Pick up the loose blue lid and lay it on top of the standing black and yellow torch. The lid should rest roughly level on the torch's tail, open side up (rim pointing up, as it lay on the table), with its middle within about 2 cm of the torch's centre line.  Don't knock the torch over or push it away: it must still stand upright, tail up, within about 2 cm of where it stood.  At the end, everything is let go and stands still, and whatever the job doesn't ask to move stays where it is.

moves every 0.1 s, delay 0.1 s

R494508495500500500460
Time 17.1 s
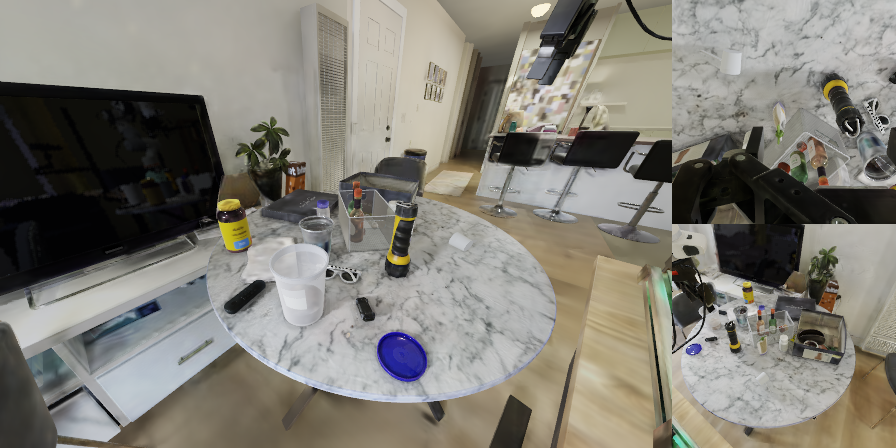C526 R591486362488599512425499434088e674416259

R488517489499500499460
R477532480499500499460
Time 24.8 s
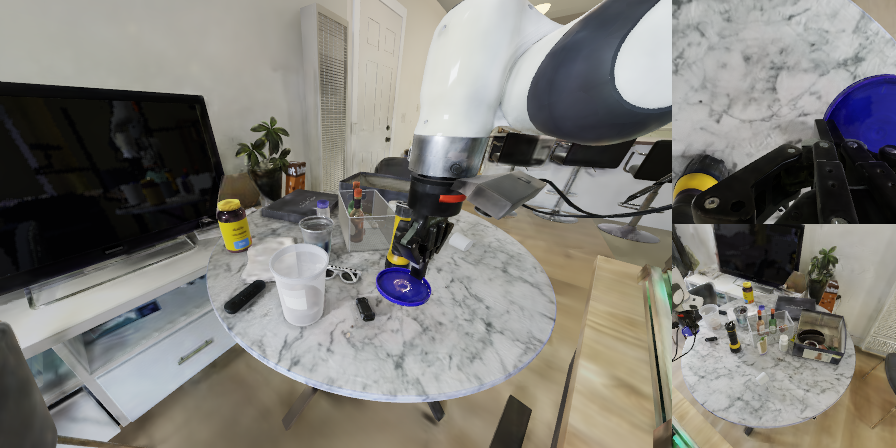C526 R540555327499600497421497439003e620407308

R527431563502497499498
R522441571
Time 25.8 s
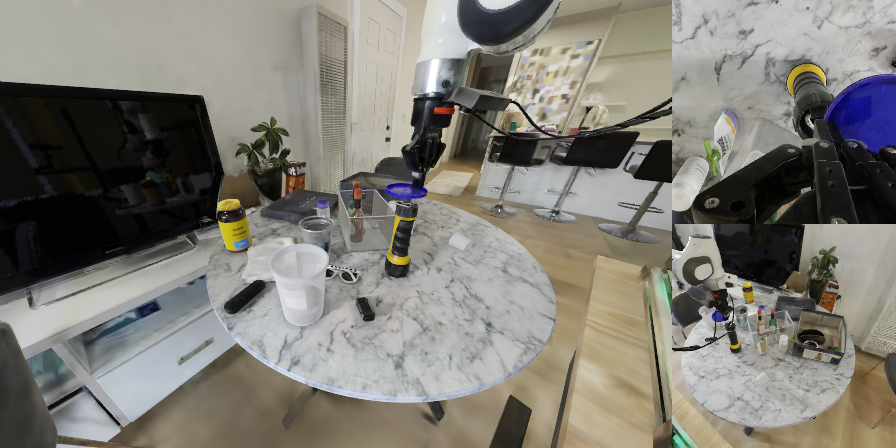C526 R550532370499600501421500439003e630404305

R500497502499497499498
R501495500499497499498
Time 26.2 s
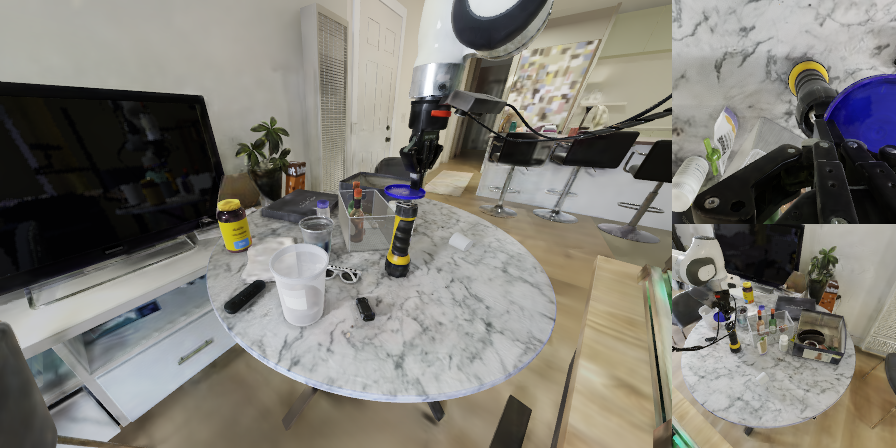C526 R550533372499600501421500438003e629404307

R502496500499497499498
R502497499
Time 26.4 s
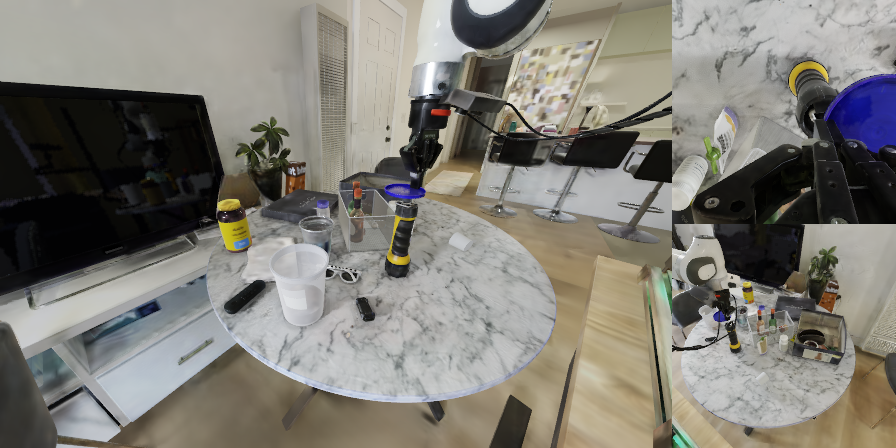C526 R550532372500600500422500438003e629404307

R501498499
R500498498
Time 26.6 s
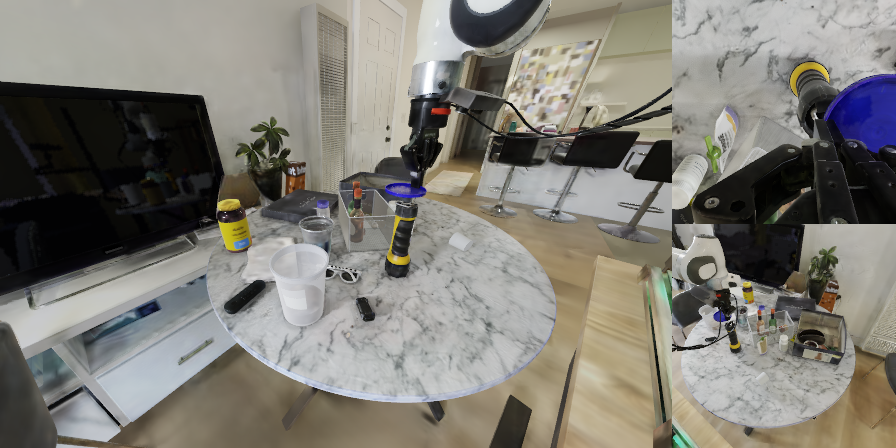C526 R551532372500600500423500437003e629404307

R500499498
R500499498
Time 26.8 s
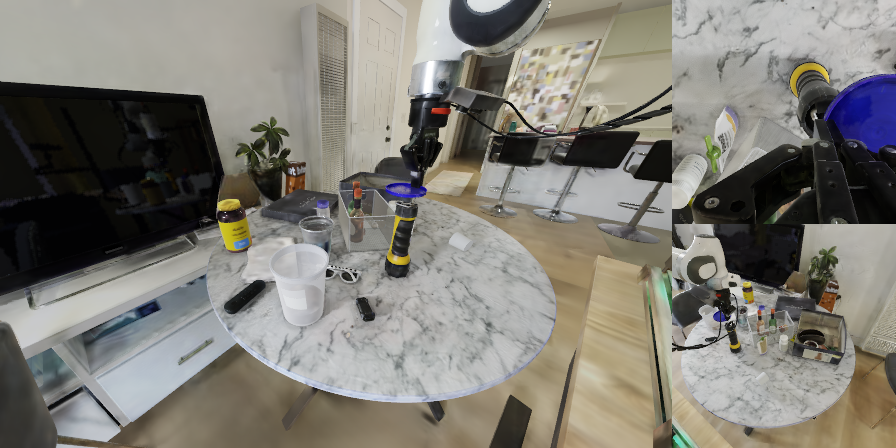C526 R550532372500600500423500436003e629404307

hold
hold
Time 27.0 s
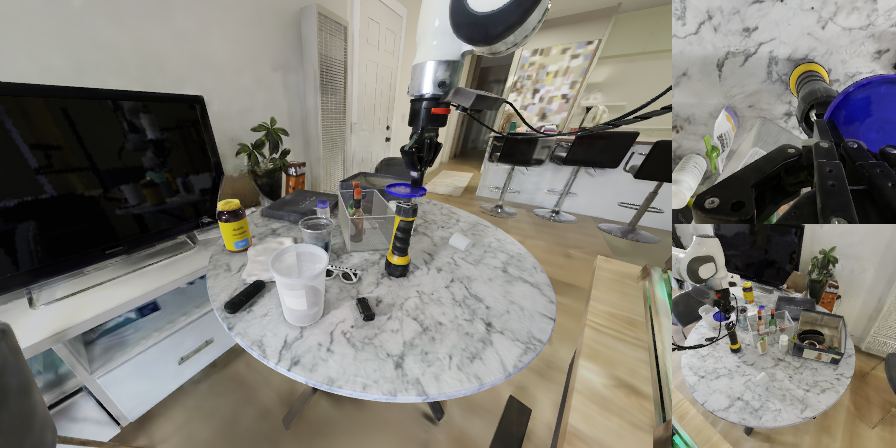C526 R550532372500600500423500436003e629404307

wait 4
R506503507
R510507513
R513510518
R511515516
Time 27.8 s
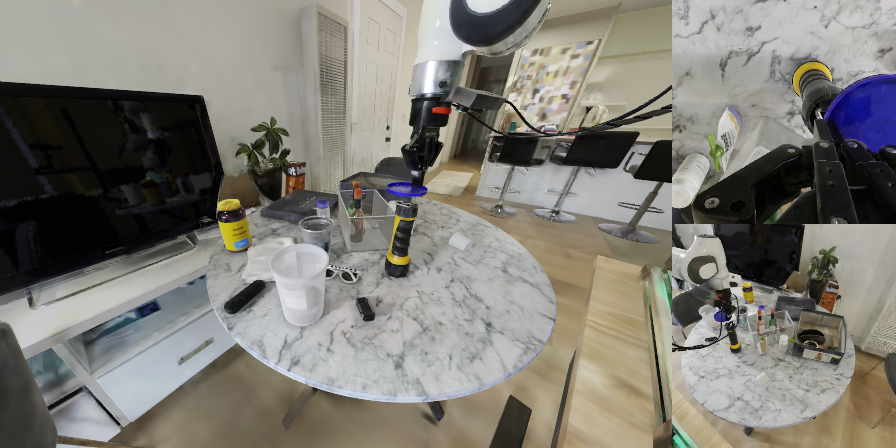C526 R552532374500600500423500436003e629404307

R507518512
R503520509
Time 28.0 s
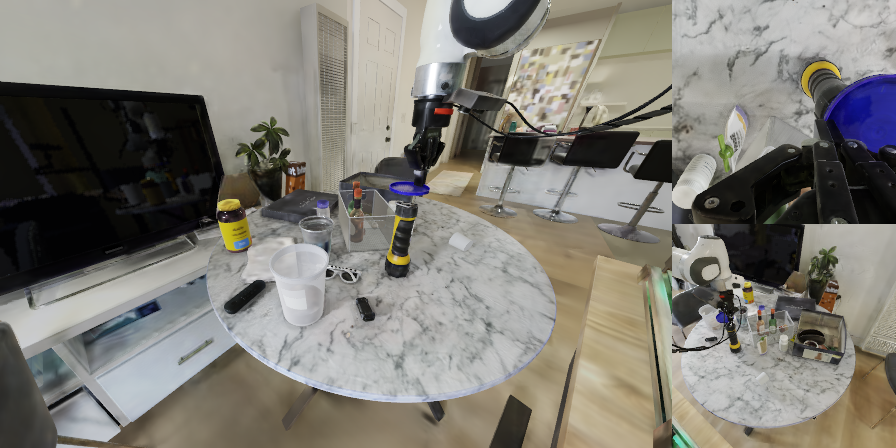C526 R554532376501600499423500437003e629404308

R501520508
R501520508
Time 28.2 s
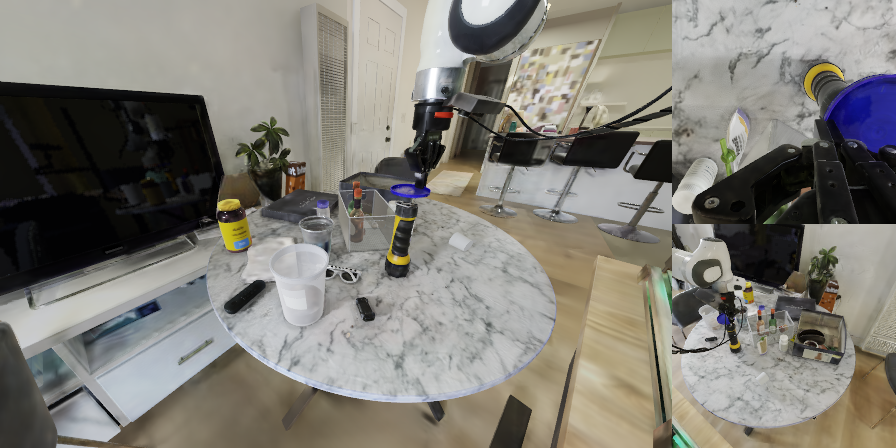C526 R554534376501600499422500437003e628405309

R501517508
R501516508
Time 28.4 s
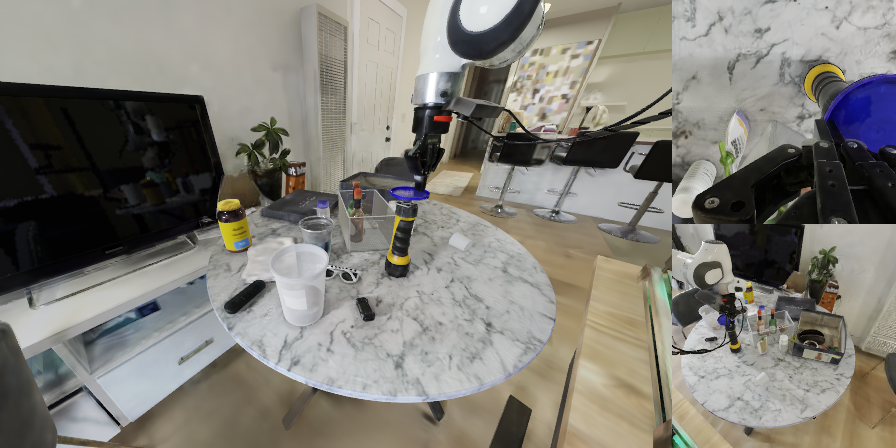C526 R555536376501600498422499437003e628405310

R500517507
R500516507
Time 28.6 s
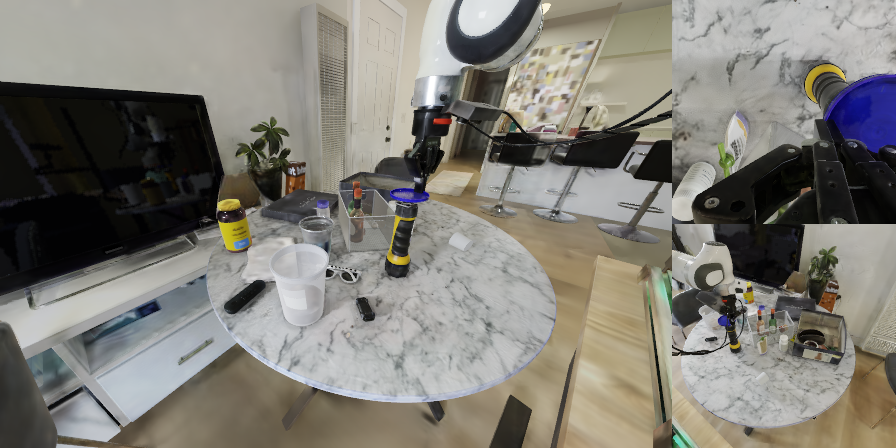C526 R555537376500600498422499437003e628405311

R501514507
R501511507
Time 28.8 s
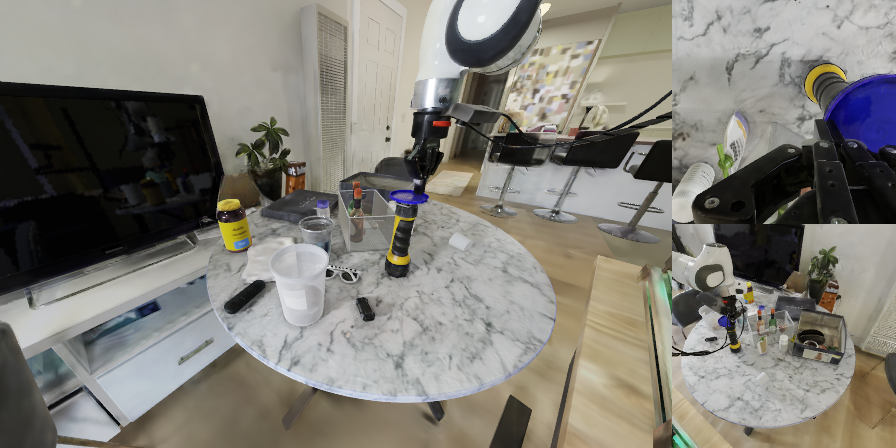C526 R554538376500600498422499437003e627405312

R501510507
R501509506
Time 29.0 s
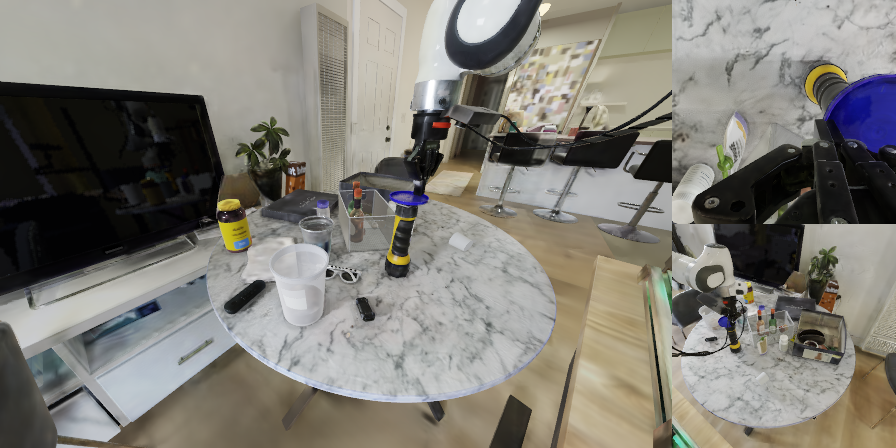C526 R555538377500600498422499437003e627405312

R500509506
R500508504
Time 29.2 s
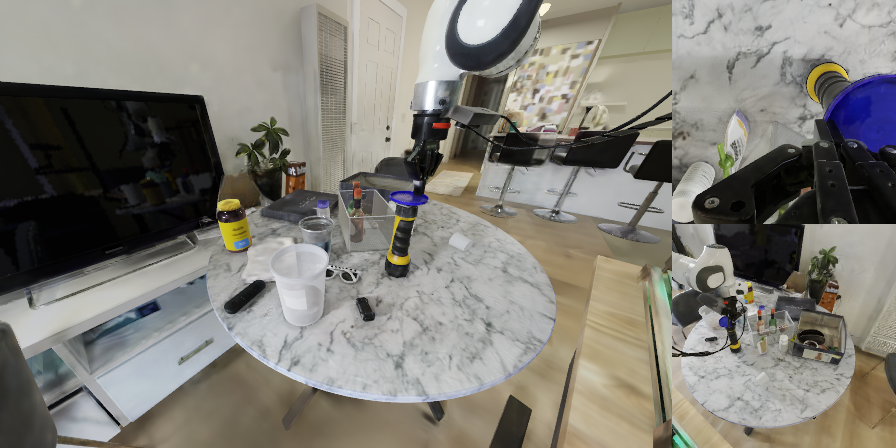C526 R555539377500600499423499437003e627406313

R499506502
R499503500
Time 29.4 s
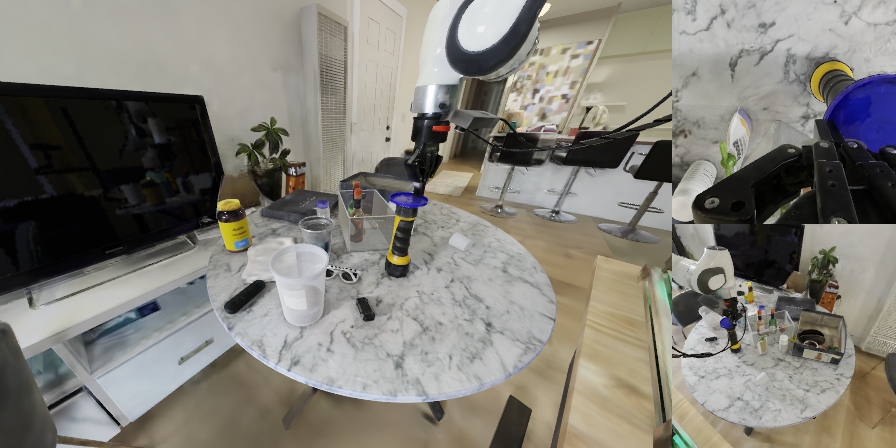C526 R555540378500600499423500436003e627406313

R498500499
R498499498
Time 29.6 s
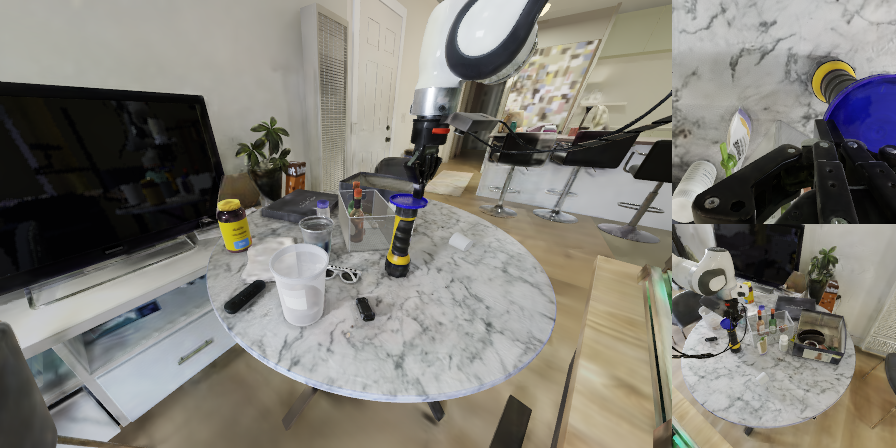C526 R555541378500600500423500436003e626406314

R499498499
R499498499
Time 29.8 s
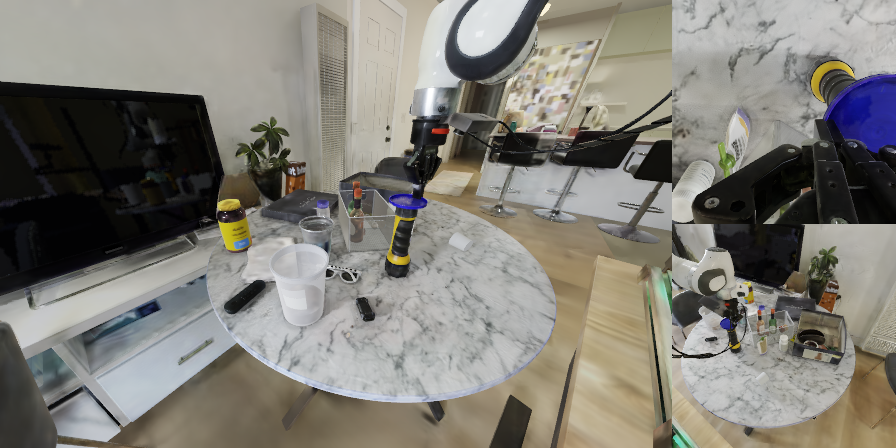C526 R555541378500600500423500436003e626406314

hold
R500498501
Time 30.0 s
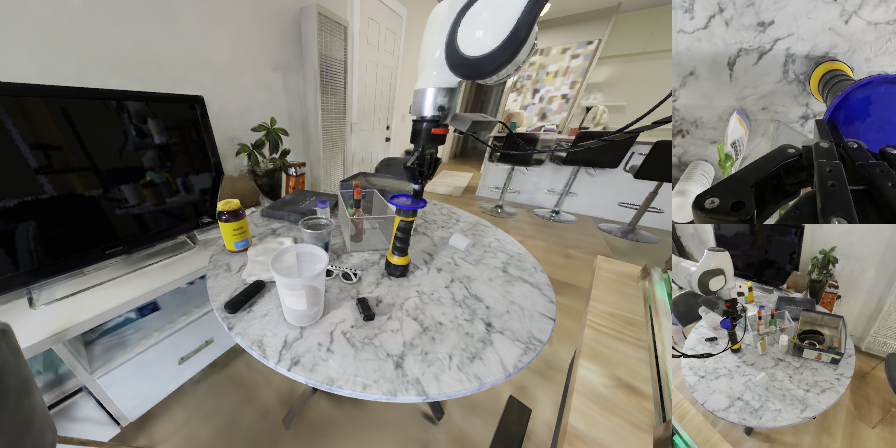C526 R555541378500600500423500436003e626406314

R501498501
R501498501
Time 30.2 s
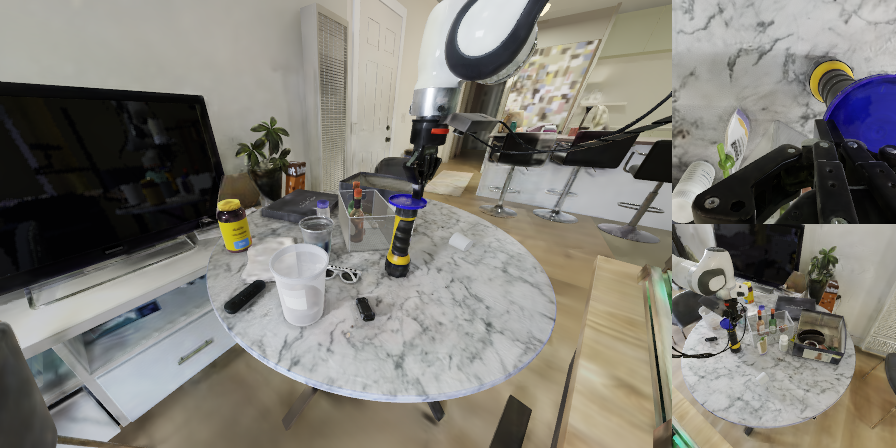C526 R555541378500600500423500436003e626406314

hold
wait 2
R500498500500500500530
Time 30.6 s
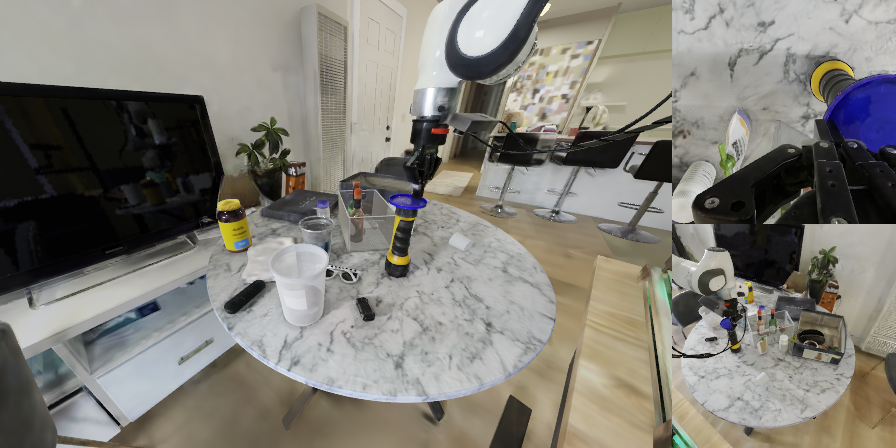C526 R555541378500600500423500436003e626406314

R500499500500500500530
R500499499500500500526
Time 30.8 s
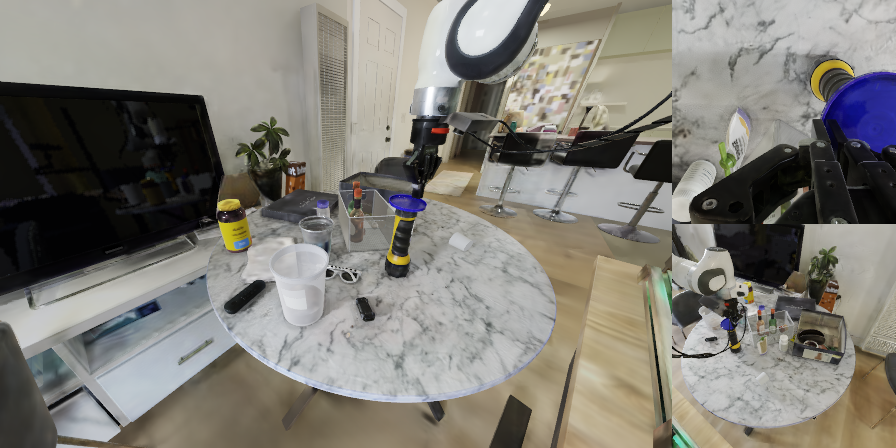C526 R555541378500600500423500436011e626406314

R500500499500500500516
R500500499500500500507
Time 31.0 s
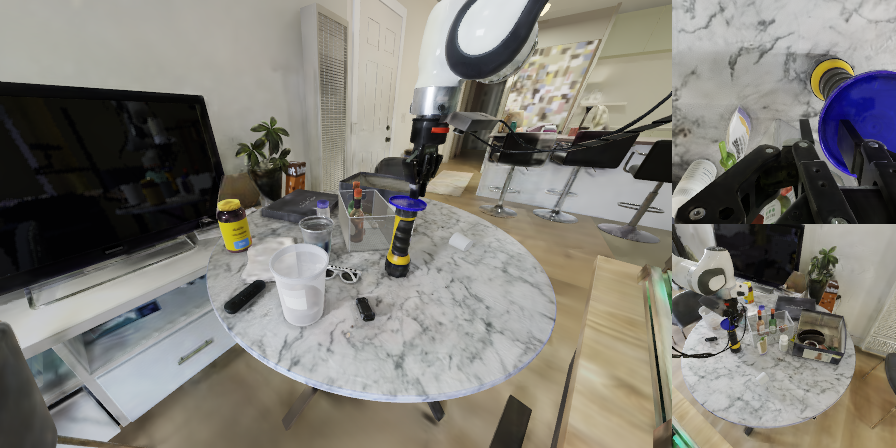C526 R555540378500600500423500436029e626406314

hold
hold
